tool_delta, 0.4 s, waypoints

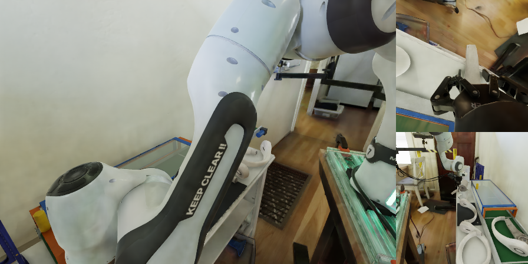R -147 505 193, 3 100 -5, -21 -4 -98, 66. Camera 514, 0 42 91, 100 0 0

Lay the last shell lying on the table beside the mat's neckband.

R498498497500497497442
